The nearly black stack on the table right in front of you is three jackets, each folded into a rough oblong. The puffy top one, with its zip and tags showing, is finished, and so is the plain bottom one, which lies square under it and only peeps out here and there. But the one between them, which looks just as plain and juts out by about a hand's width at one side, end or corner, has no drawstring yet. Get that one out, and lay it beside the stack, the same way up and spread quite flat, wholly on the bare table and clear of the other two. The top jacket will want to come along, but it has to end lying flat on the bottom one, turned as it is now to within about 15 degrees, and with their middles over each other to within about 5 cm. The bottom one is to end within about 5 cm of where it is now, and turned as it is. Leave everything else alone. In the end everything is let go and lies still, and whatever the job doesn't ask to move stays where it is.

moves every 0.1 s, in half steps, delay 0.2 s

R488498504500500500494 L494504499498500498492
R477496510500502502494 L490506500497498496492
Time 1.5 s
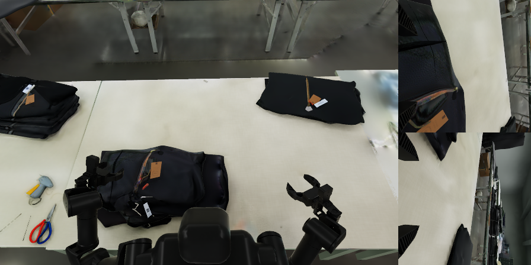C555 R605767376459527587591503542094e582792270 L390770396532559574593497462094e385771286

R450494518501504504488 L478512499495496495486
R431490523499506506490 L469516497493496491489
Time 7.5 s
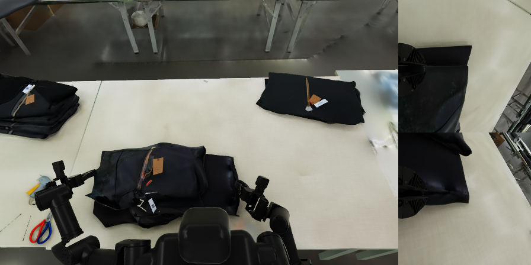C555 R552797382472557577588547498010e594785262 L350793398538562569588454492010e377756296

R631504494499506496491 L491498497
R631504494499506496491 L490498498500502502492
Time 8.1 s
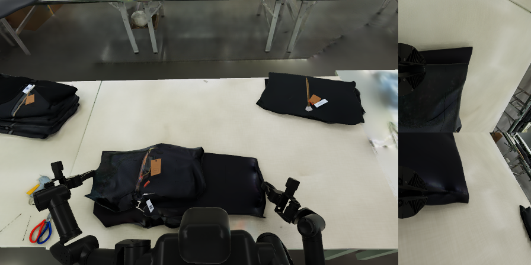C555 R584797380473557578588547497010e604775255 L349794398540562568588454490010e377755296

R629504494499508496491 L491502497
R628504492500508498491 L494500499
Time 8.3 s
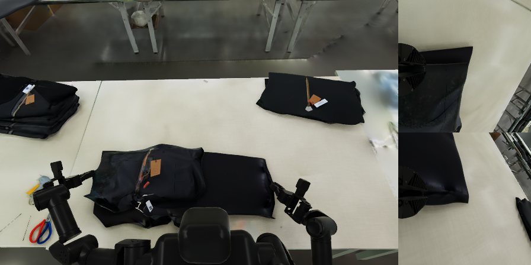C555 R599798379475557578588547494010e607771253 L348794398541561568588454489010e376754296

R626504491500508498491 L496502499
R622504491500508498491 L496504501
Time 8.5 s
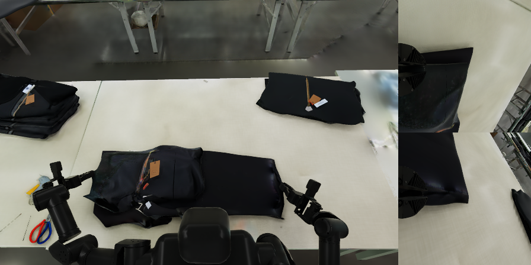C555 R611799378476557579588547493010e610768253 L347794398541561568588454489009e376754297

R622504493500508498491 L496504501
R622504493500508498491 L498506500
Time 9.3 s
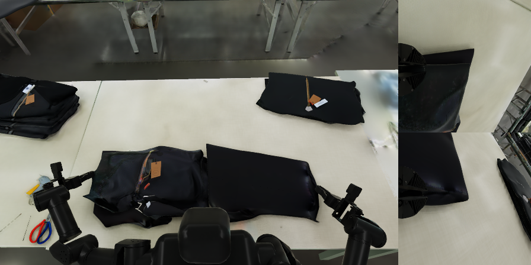C555 R654802375483557580588546486010e620757259 L347796398541561568588454489009e377754297

R588516494500506498491 L498506500
R588518492500506500491 L498506498
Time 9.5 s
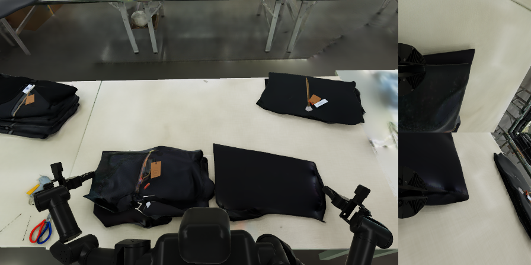C555 R662802374484557581588546486010e622755262 L347797398541561568588454488009e377755297

R576514494500506500491 L498508498
R568512495 L498508500
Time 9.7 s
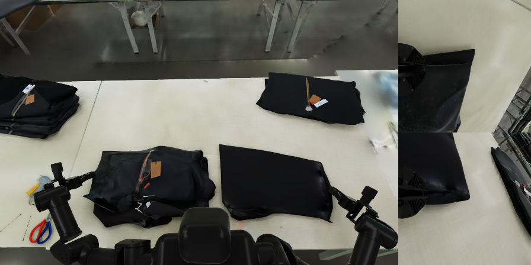C555 R673804374485557581587546483010e625752267 L347797398541561568588454488009e377755297

R546510497 L500506500
R532506499 L500506498
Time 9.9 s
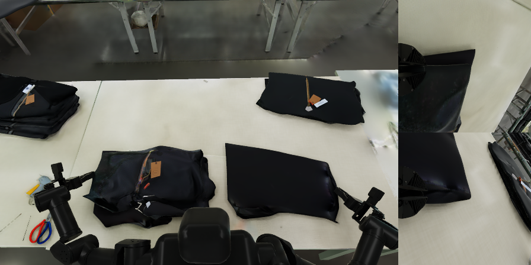C555 R679805373486556581587546483010e626750271 L347798398541561568588454488009e377755297

R516504500
R508500501
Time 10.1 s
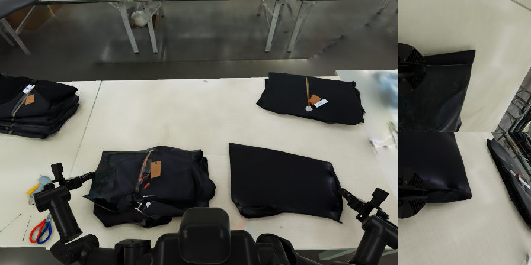C555 R681806373486557581587546482010e627749272 L347798398541561568588454488009e377755297

hold
hold
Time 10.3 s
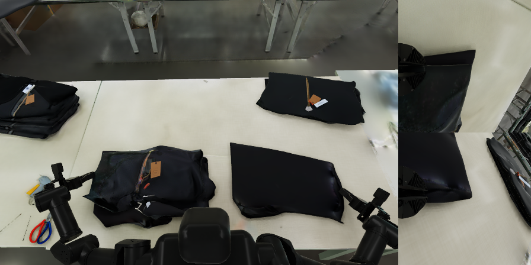C555 R682806373487557581587546482010e627749273 L347798398541561568588454488009e377755297

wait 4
R500500500500502500514 L500500500498502500514
R500498500500502500507 L500498500498502500507
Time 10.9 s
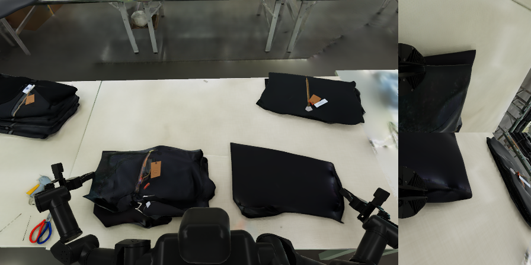C555 R682806373487557581587546482010e627749273 L347798398541561568588454488009e377755297

R498498500500500500519 L500496500500500500520
R498498500500500500515 L500494500502500500516
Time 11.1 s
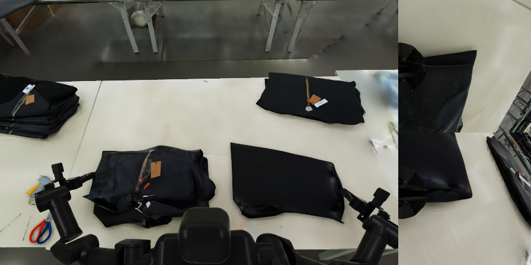C555 R682806373488557581587545481016e627749273 L347799397541562567588454488016e377755297

R499492494498500500526 L497486496500500500526
R500482490500500500519 L495482493500500500519
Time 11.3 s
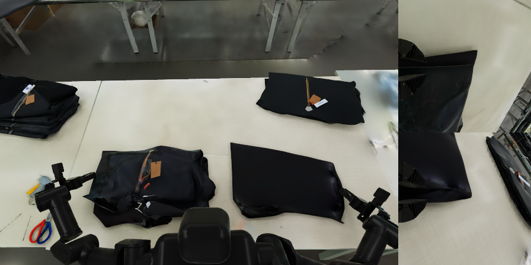C555 R682806373487557581587546481029e627749273 L347798397541562567588454489030e377755297

R506460473500500500523 L485456480502500502523
R505440457500500500515 L478436465500500500515
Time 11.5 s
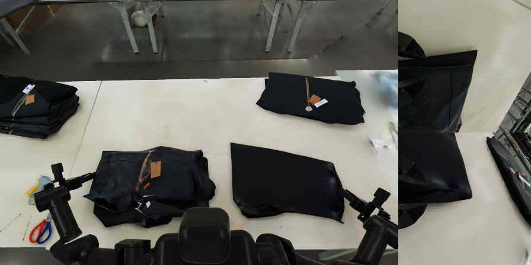C555 R682804372487557581587545481040e627748272 L347797397541562567588454489041e376754296

R509420444500500498519 L469414456500500502518
R511410438500500498513 L466406451500500502513
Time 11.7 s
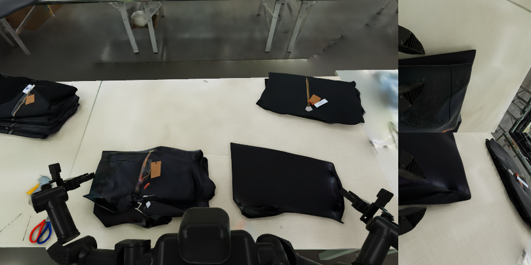C555 R682799368487557581587546481052e627746268 L345791393541562567588454489053e375751294

R510422450502502498508 L473422460500500502508
R508442462 L479442469
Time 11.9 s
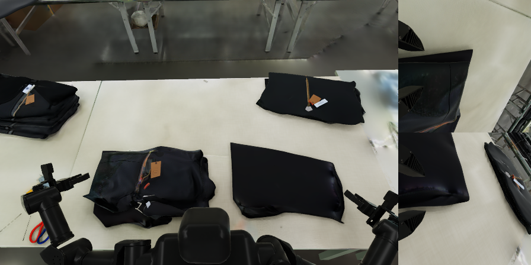C555 R683790362487558581587546481061e627744264 L341782388541562567588454489062e372747291

R505470479 L491472483
R503490493 L495488497
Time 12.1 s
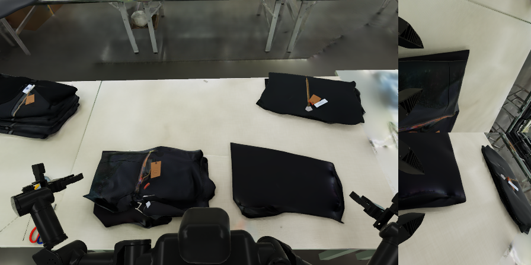C555 R684784358488557581587545481063e627742261 L339776385541562567588455489065e371744289

L502498500
hold
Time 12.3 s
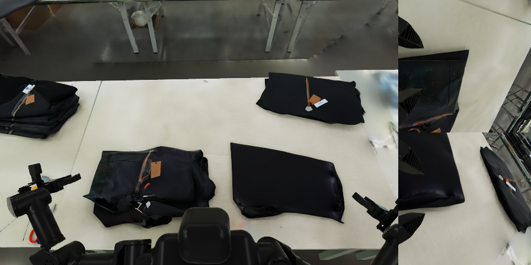C555 R684782357488557581587545481063e627742260 L339775384540562567589455489065e371743288

hold
hold
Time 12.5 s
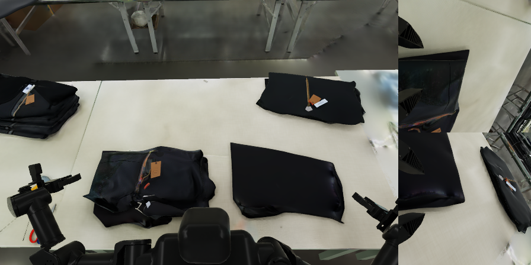C555 R684782357488557581587545481063e627742260 L339775384540562567589455489065e371743288

hold
hold
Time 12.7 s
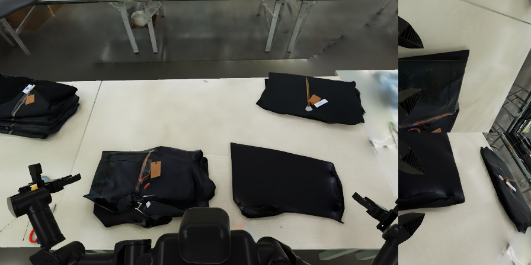C555 R684782357488557581587545481063e627742260 L339775384540562567589455489065e371743288

hold
hold
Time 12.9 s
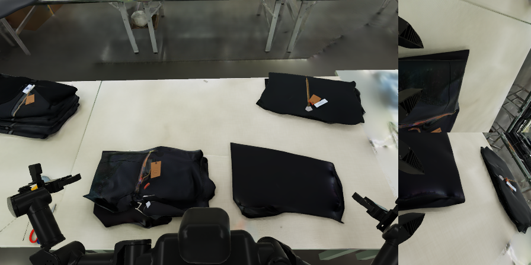C555 R684782357488557581587545481063e627742260 L339775384540562567589455489065e371743288

hold
hold
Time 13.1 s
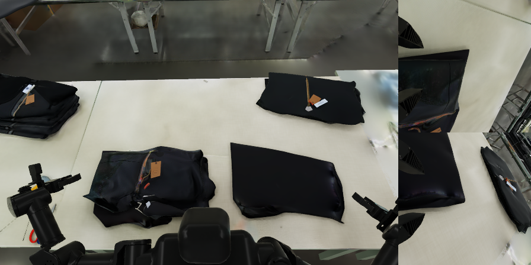C555 R684782357488557581587545481063e627742260 L339774384540562567589455489065e371743288

hold
hold
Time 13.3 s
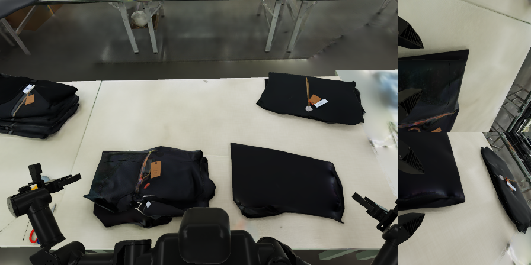C555 R684782357488557581587545481063e627742260 L339774384540562567589455489065e371743288

hold
hold
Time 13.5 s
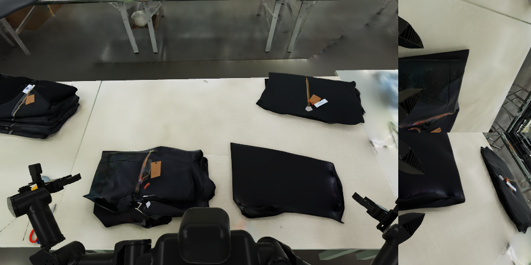C555 R684782357488557581587545481063e627742260 L339774384540562567589455489065e371743288

hold
hold
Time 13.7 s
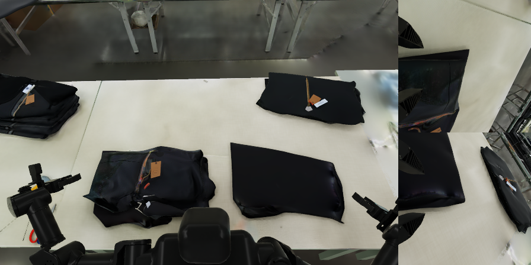C555 R684782357488557581587545481063e627742260 L339774384540562567589455489065e371743288

done
